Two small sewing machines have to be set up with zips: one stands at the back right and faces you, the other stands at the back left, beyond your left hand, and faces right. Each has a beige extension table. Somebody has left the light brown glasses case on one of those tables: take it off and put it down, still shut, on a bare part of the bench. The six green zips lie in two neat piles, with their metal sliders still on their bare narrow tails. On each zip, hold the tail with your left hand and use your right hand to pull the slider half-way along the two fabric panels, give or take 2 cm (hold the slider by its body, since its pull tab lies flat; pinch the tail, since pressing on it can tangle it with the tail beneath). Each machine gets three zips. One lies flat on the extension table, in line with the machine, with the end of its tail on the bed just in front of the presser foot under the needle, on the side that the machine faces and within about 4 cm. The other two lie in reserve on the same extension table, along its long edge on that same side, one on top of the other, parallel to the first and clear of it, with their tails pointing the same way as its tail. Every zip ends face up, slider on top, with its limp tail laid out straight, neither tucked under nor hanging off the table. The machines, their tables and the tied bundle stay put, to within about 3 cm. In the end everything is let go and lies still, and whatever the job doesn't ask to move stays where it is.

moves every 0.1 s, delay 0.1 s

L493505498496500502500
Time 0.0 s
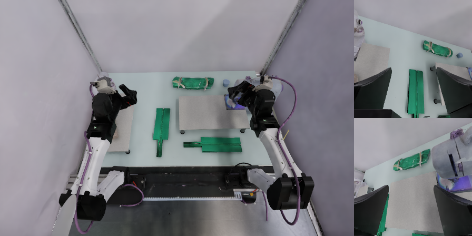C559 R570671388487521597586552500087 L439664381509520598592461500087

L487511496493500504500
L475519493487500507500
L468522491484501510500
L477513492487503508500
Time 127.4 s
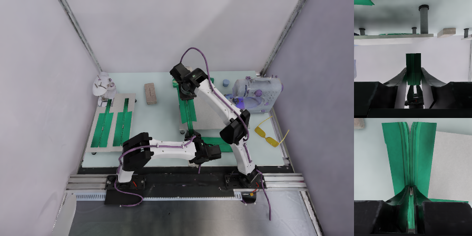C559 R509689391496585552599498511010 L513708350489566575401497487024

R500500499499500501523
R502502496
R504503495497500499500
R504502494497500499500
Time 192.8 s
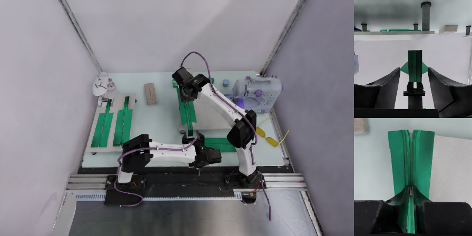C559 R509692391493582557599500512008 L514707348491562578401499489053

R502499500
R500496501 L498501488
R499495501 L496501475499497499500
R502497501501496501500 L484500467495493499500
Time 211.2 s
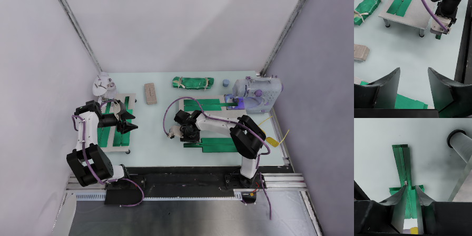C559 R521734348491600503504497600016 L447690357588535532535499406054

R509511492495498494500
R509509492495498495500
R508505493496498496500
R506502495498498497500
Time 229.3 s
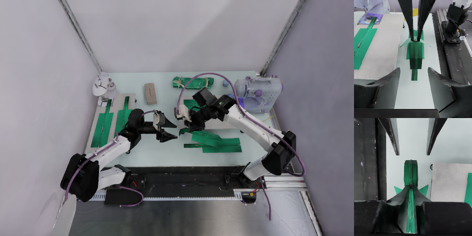C559 R511692345436577497495501600008 L497695344599513505505498400054

R501505500
R501504500
R501504500
R501504500
R501504500
R501504500
R501504500
R501504500
R501504500
R501504500
R501503500
R501502500
R501502500
R501502500
R501502500 L503500499
L506499499499500500500
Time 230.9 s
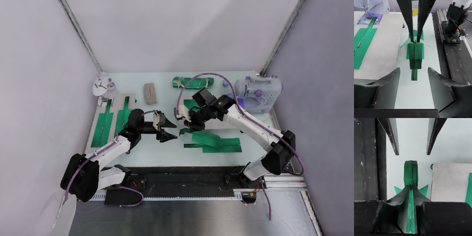C559 R511692345437577496495501600008 L497695344599513505505498400054

L511499499
L513498501498499500500
L512495505499497500500
L511492508500496499500
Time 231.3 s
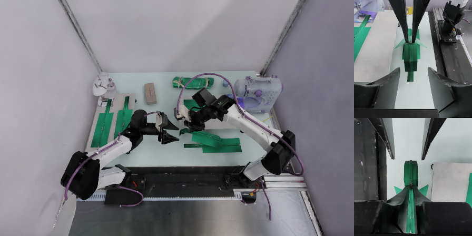C559 R511692345437577496495501600008 L500697342599515501501494400054

L511488510502495498500
L511486511503496497500
L511485512503496497500
L510484512504496497500
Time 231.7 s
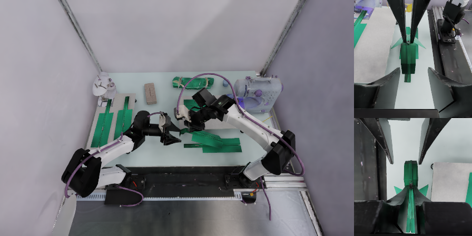C559 R511693345437578496496501600008 L502699341599517501502491400054

L509482513505496496500
L508480513506496496500
L507480513506497496500
L506480513506497496500
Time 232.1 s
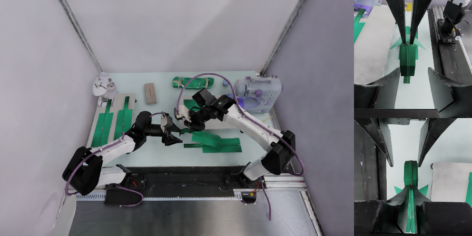C559 R511693345437578496496501600008 L504700341598517501503490401054

L505480513505497496500
L505480512506497496500
L505479512506497496500
L505481511505497496500
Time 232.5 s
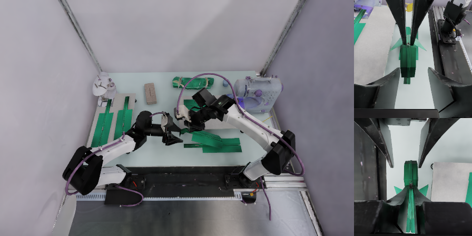C559 R511693345437578496496501600008 L504699342599517502503491400054

L503488507503498497500
L501495503
hold
hold
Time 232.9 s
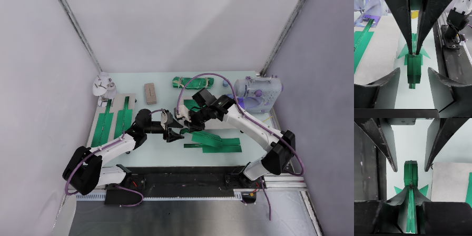C559 R511693345437578496496501600008 L505694344599513504505495400054

hold
L499502499
L499502499
L499502499
L499502499
L499502499
L499502499
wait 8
L500502499500500501460
L500502499500500501460
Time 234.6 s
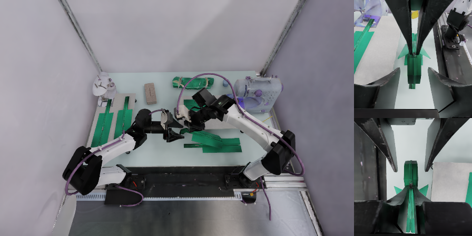C559 R511693345437578496496501600008 L505694344599513504505495400049

L500502499500500500469
L500502500500500501489
L500502500500500501489
L500502500500500500489
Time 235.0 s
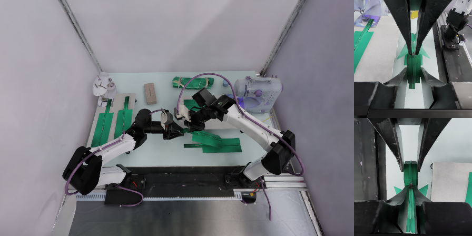C559 R511693345437578496496501600008 L505694344599513504505495400025

R505503499
R510507499 L500502500
R519514500
R527517501
R534518501 L501496501
R536519501 L501495501
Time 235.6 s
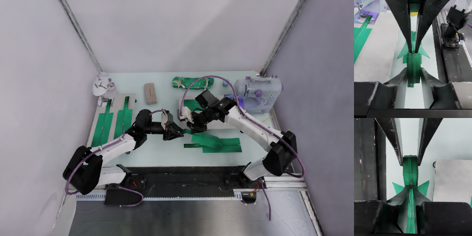C559 R513697345435576494495503600008 L505696344599515504505493400025

R543523501502501496500 L500495500
R550529501502502492500 L499495500
R557534501501504488500 L498496500
R551531500501503488500 L498496500
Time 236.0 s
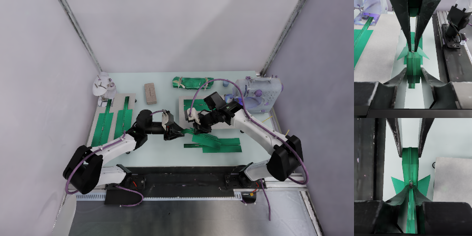C559 R520701346430571494494502600008 L506696344599514505506494400025

R537520498501501492500 L498496500
R528515498501500494500 L498497500
R524512498501500495500 L499497500
R523511497501500495500 L499497499
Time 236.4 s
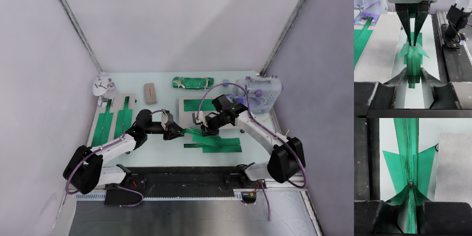C559 R529708346433574495495503600008 L505696344599514504505494400025

R521509497501501495500 L500497499
R520508496501501495500 L500497499
R519508496501501495500 L500498499
R518508497501501495500
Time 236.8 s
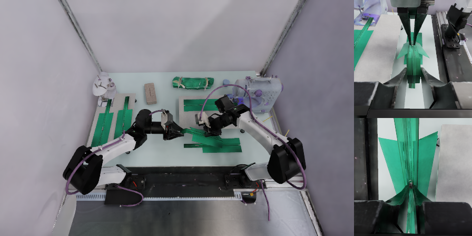C559 R532710346433575495495502600008 L505695344599514504505494400025

R517507497501500495500
R515506497501500496500
R513505497501500496500
R511504497500500496500
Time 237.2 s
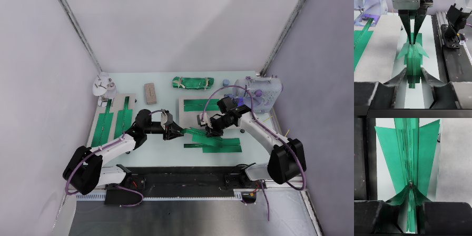C559 R535711346434575496496502600008 L505695344599514504505495400025

R509502497500500496500
R508502497500500496500
R507501497500501496500
R507501497500501497500
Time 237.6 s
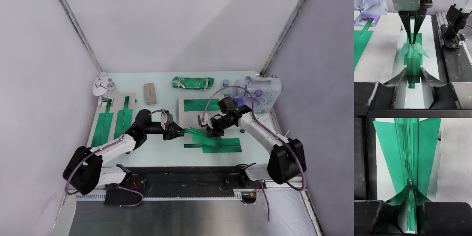C559 R536712346434575496495502600008 L505695344599513504505494400025

R506501497
R504500498
R502500498
hold
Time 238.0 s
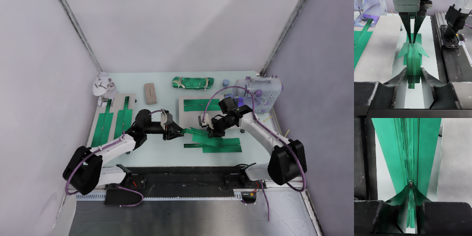C559 R537712346436577496496502600008 L505695344599513504504494400025

hold
hold
hold
L500501501500499501530
L500500501500499501530
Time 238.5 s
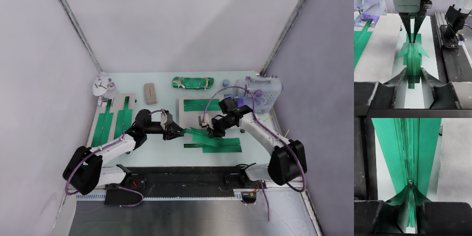C559 R538712346437577497496502600008 L505695344599513503504494400026

L500501501500499501526
R497497501
R497497502 L500502501
R497497502 L500502500
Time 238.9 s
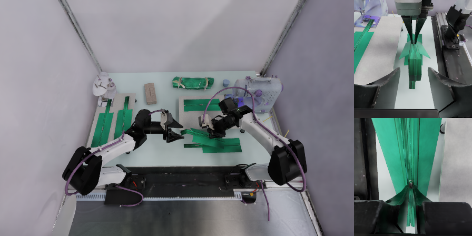C559 R538713345438578496497503600008 L505694344599513504505495400054

R497497502
R497497502 L500502499
R497497502
R497497502
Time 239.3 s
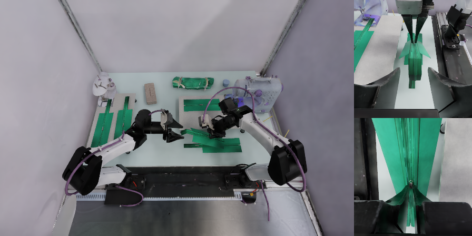C559 R538713345438578496497503600008 L505695344599513505506494400054

R497497502
R497497502 L489498501
R498498502 L478498502501499501500
R498496502501502499500 L465496503501498502500
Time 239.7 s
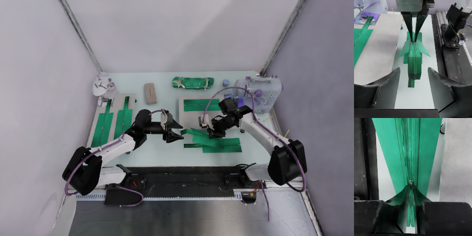C559 R538713345437578496496503600008 L504695344599514505506494400054

R498494502501504496500 L456497503501498503500
R498492502501506494500 L457501499499499504500
R499489504502510491500 L457504498497499505500
R501488505502513488500 L457503498497500505500
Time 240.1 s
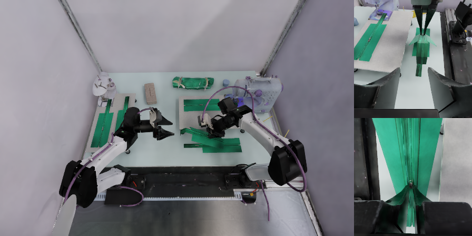C559 R537712345438578497499504600008 L491693348598516514514497401054

R503488505501515486500 L459499499497500505500
R504489506500517485500 L459497500498500504500
R506490505499519484500 L460497498497500504500
R508493503498519485500 L462499496497500504500
